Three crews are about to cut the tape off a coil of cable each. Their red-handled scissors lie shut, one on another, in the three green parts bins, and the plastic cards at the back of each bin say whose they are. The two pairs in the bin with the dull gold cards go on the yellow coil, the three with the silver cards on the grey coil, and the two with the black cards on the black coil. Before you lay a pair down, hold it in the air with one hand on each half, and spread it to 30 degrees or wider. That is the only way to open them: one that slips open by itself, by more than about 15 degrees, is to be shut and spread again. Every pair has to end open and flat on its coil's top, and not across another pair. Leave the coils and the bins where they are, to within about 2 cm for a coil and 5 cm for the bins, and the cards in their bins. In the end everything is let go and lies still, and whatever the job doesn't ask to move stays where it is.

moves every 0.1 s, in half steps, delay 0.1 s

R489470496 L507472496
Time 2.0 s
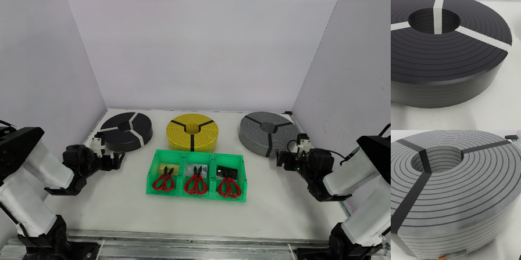C541 R600649385498534594599510498094 L414652388524538589597493477095

R479438490 L515444493
R453406471494496499500 L530402485498500500500
R431384458487496499500 L543372480496500501500
R428430442469494497460 L551402472482498504460
R437496428450496495460 L550450465465494508460
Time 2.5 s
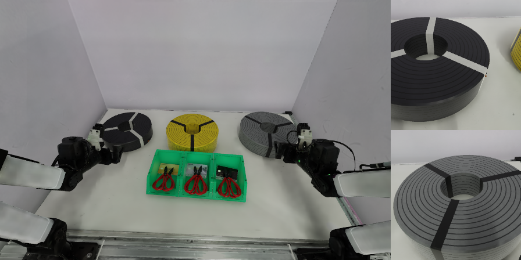C541 R590630382492528596599510505088 L419635385526534590597494475088

R455554424439498491460 L544506456451492511460
R458574419436498487475 L536534451443490512461
R455552418442498488481 L532526450448488513466
R455522426453498490493 L531510454455488512483
R454508428458498493500 L533498456462488512500
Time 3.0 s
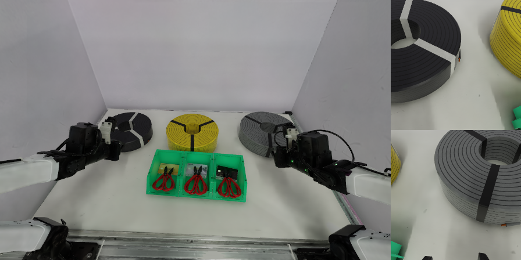C541 R577632371486553584599509511032 L430632379524554581597494475018

R456508428459498490500 L533496456462488512500
R460512427459498490500 L532500458462488512500
R458514427459498489500 L534502458460488513500
R458516427457498489500 L533504454460488513500
R460516429459498489500 L533500454462490512500
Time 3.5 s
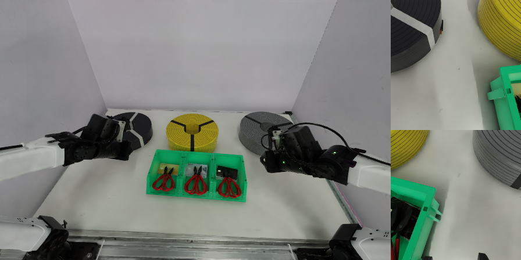C541 R562630357480572566598510519032 L441632371519573565597495477017

R458512429461498488500 L533498454464490514500
R456510428459496490500 L533496454464490514500
R456508428461496490500 L533496454464490514500
R451508427459494492500 L540494448460490515500
R453508424459494490500 L543494444456490516500
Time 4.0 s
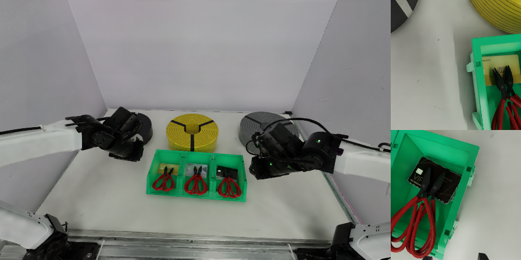C541 R550631346479585548597511523032 L451631364513587548598497479017

R466508440466496493500 L532496450464492514500
R487508458476500493500 L530498449464492512500
R507508474487502495500 L521498448466492512500
R511504483493502495500 L529492453468494511500
R508502488495502497500 L527494455471496508500
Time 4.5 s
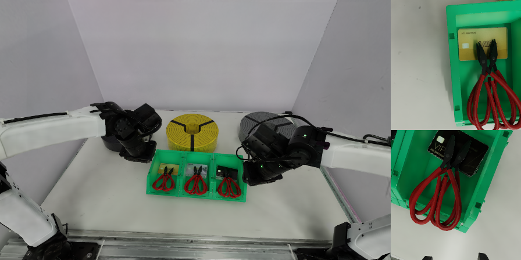C541 R544631338480592534596512525032 L459631358505595530598500482017

R506500490 L518494459473496510500
R507500492 L510494463477496507500
R505500493 L510492469481496506500
R503498495 L510492471483496506500
L512492473483498506500
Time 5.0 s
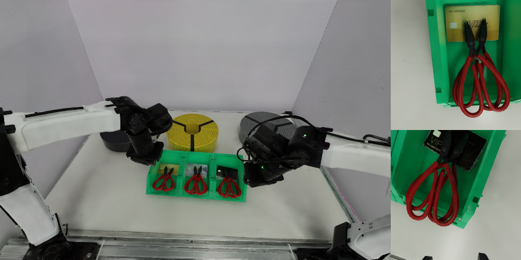C541 R545632337481593532596511524032 L463631354502598519599501483017

R500496500 L513492475485498505500
R498496502 L509494476485498505500
R498496502 L504492479489498505500
L501492484493498504500
L499492486495498503500
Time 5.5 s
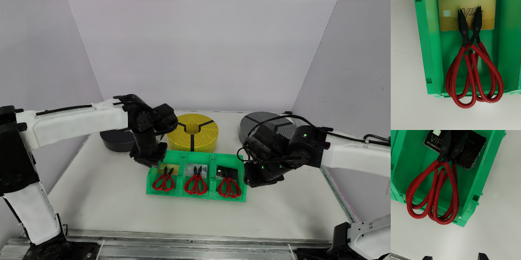C541 R545632337481593532597511524032 L466631351500599512599502484017

L499492488
L500492490
L500492490
L500492492
L499496494
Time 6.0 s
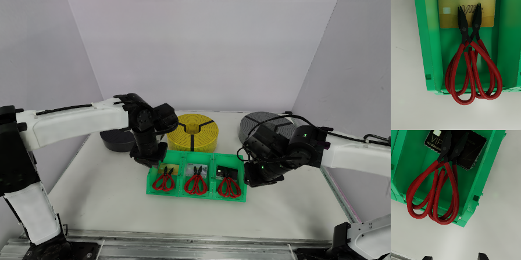C541 R545632337481593532597511524032 L466630350500599511599502484017

hold
hold
hold
hold
hold
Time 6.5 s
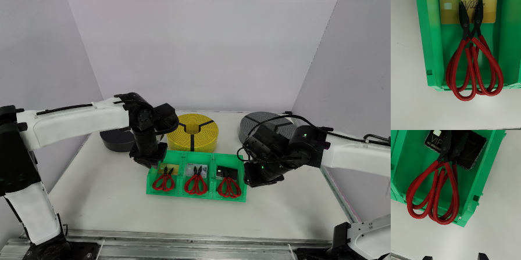C541 R545632337481593532597511524032 L466630349499599510599503485017

L507528503506498489500
L513554503512496479500
L511554502512496479500
L512546510514496479500
L523530520518496478500
L516536517516496480500
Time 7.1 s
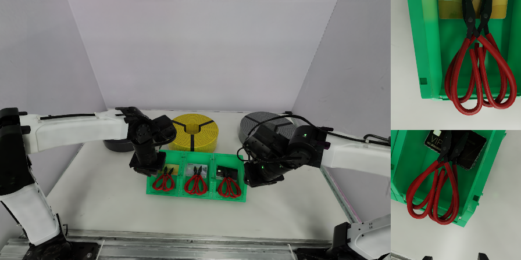C541 R545632337481593532597511524032 L465639348500600510599501486017

L509536512513494485500
L509520512514496487500
L507510513510496492500
L503506512509498496500
L495510507506498501500
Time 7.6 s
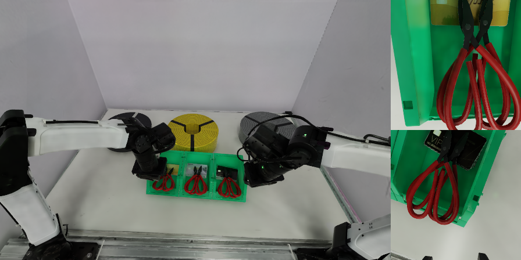C541 R545632337481593532597511524032 L466646349505599513599496488017

L491516506505498503500
L489522505504498507500
L487526505502498510500
L484530503502500510500
L486524503502500508500
L488516503503500505500
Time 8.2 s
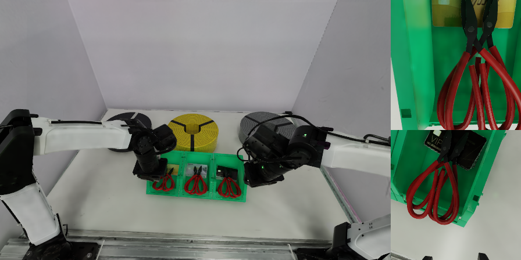C541 R545632337481593532597511524032 L466648349503599513599498489017

L491514504
L491512504
L491512504
L491512504
L493512504
L494508501
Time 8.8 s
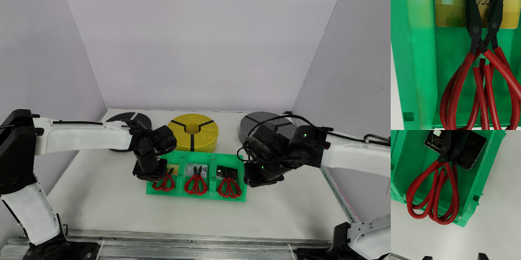C541 R545632337481593532597511524032 L465649349502599514599500489017

L498504502
hold
hold
hold
hold
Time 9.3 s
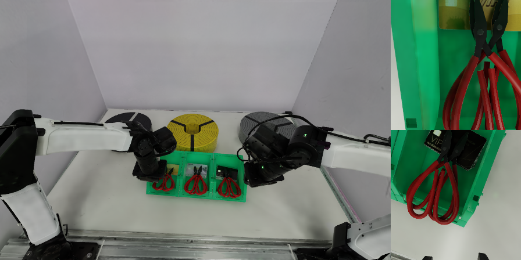C541 R545632337481593532597511524032 L465650350501599515599501489017

hold
L498508498498500502500
L497514497497500503500
L495520497495500505500
L497522497495500505500
L497520497495500505500
L498520498495500505500
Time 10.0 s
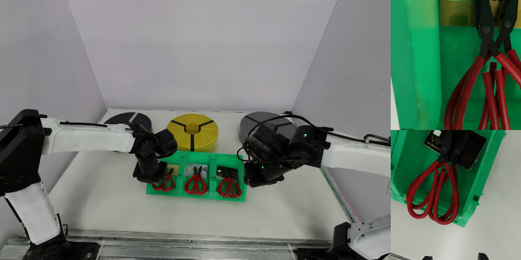C541 R545632337481593532597511524032 L464653349499599513599503489017

L498516498
L498510498
L497504497
L495502497
L497502497
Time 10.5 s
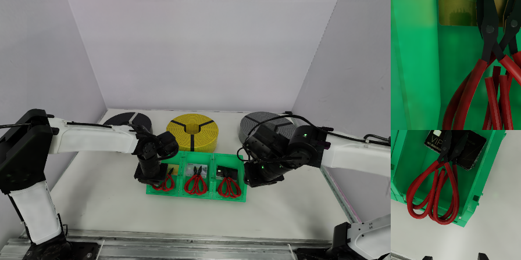C541 R545632337481593532597511524032 L464655349497599512599504489017

L495502497
L497502497
L497502497
L497502497
L497502497
L497502497
L497502497
L498502498
hold
L498502498500500500483
L500500498500500500483
L502502498500500500492
L503502497498500498492
L502502498498500498492
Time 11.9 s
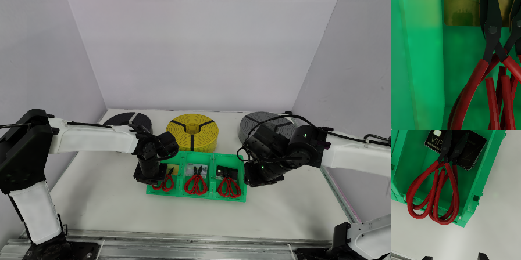C541 R544631337481593532597511524032 L463655349496599512599506489009

R477490515498502509500 L506482501503500493492
R453476531496504517500 L509462502508500488492
R450476531496504517500 L509460504507500486492
R437476538493504522500 L509440504509500486492
R434482537489504523500 L512422510511500485492
R425478543486504528500 L513408512511500485492
R434482537487504525500 L516412515512500487492
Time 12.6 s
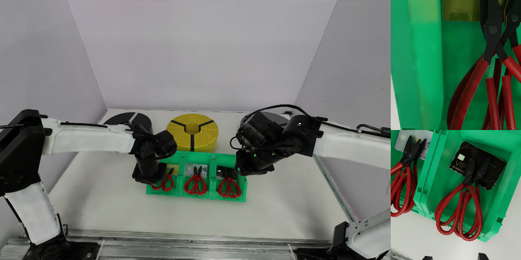C541 R535625344471590533595522522032 L463652348498599512599503489009

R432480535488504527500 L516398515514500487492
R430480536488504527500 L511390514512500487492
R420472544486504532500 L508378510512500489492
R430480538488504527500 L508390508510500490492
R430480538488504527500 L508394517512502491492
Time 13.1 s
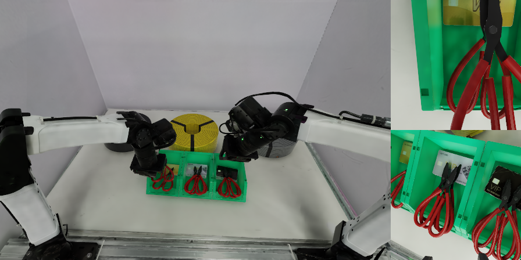C541 R523619352459586531591538518032 L465640349501599513599501489004

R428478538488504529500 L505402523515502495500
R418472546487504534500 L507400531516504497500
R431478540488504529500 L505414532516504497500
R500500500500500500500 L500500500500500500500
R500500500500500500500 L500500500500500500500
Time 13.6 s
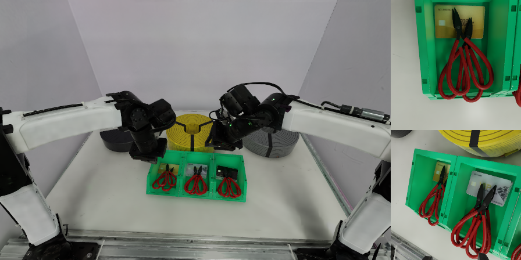C541 R512614359447580530585551513032 L468626352506598518599497488000

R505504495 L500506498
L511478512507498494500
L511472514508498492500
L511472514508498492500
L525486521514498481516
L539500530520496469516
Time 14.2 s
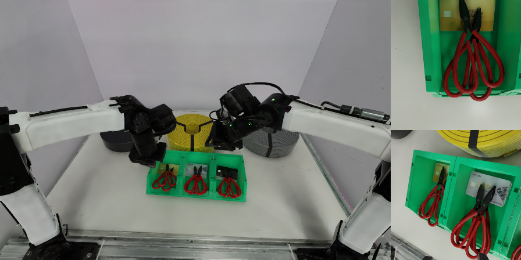C541 R513614359448580530585551512032 L466630351502599515599500487001

L538526541528492467514
L530540545532490470500
L527522547531490475500
L524512546527490482500
L521502542520492489500
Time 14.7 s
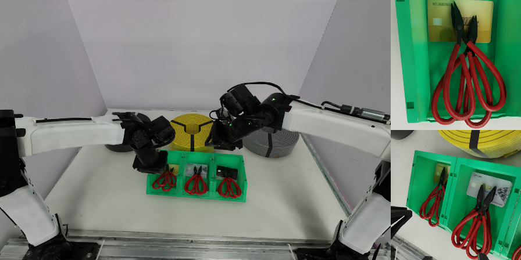C541 R513614359448580531585551513032 L468641353509597521599493489016

L514508534513492495500
L506512525510494500500
L500518520507494505500
L496516517505494505500
L494514518506494507500
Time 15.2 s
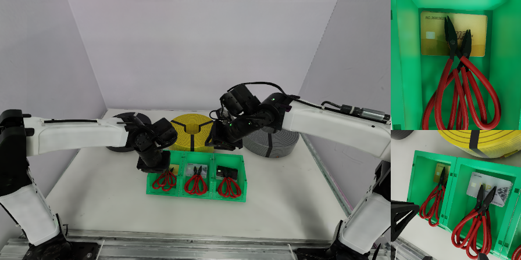C541 R513614359448580531585551513032 L470643355511596525599492490016

L493514516506494507500
L491514516506494507500
L491512516504494507500
L493508514504494507500
L493504514505496505500
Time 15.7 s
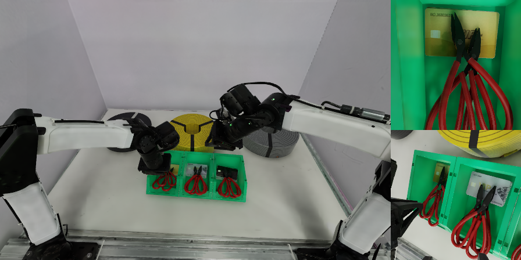C541 R513614359448580530585551513032 L469648356506597523600496491016

L495496513507496503500
L495490515508496500500
L497490515508496500500
L497490515506496501500
L499490513506496501500
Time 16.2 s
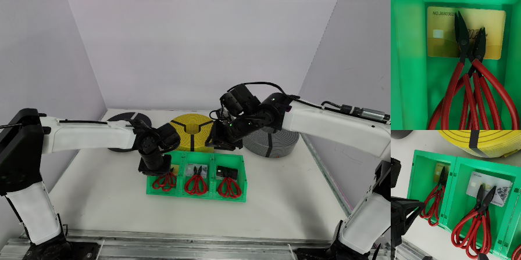C541 R513614359448580530585551513032 L469649356504597523600498492016

L500492510
L502492508
L503492505
L505492503
L507492503
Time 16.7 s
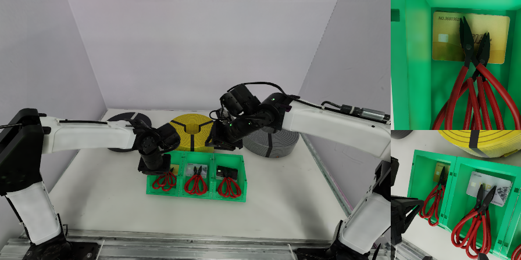C541 R513614359448580530585551513032 L468649357502597525600500493016

L505494503
L502496502
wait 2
L497506495498502500500
L494512491497502503500
L491516488495502503500
L489520486495502505500
L486524483493502506500
L484530481491502506500
L481532480492502508500
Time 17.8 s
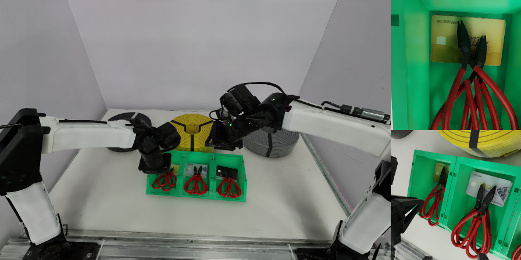C541 R513614359448580530585551513032 L469648357503597526600499493016

L484530481491502506500
L488526482493502506500
L488524484493502506500
L489522486493502506500
L489522486493502506500
L489522486493502506500
L489522486493502504500
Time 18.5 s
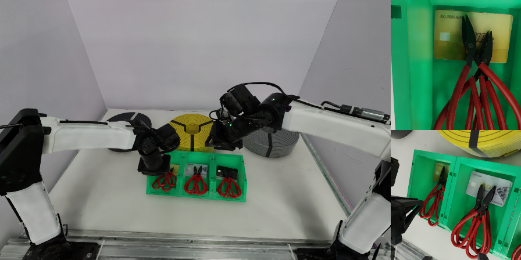C541 R513614359448580530585551513032 L468649356502597525600500493016

L494518489495502503500
L499512494
L502504500
hold
L502498502
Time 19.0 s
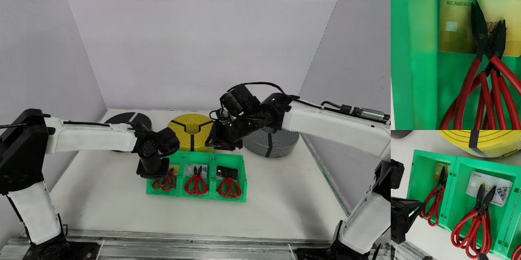C541 R513614359448580530585551513032 L466652355499598522600503493016

L502498502
L502498502
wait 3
L500504500
L498510498498500502500
L498516498497500505500
L495522497495500507500
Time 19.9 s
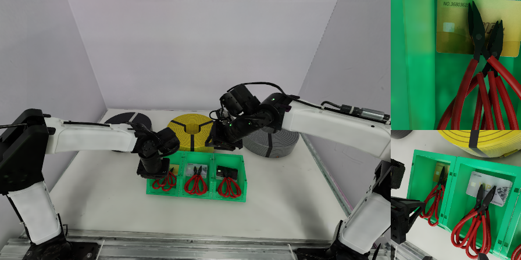C541 R513614359448580530585551513032 L466652355500598522600502492016

L495524497495500507500
L496520499497498505500
L498512498
L498508500
L498506498
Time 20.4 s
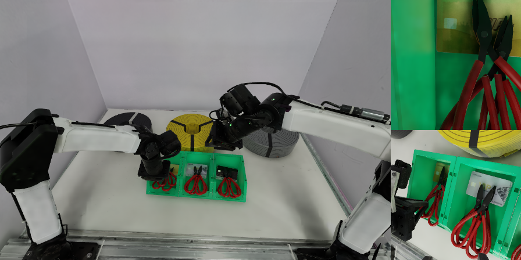C541 R513614359448580530585551513032 L466655354497598520600504492016

L496506499
L495506497
L495506497
L495506497
L498504498
hold
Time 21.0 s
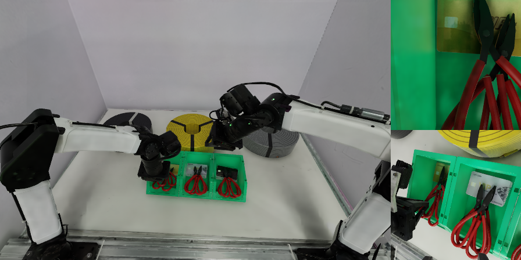C541 R513614359448580530585551513032 L466656354497598520600505492016

hold
hold
L498500500500500502485
L498500500500500502485
L498500500498500502492
L498500500498500502493
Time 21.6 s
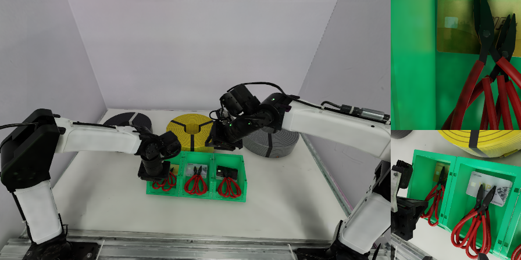C541 R513614359448580530585551513032 L466656354497598520600505492009

L498500500498500502493
hold
hold
hold
hold
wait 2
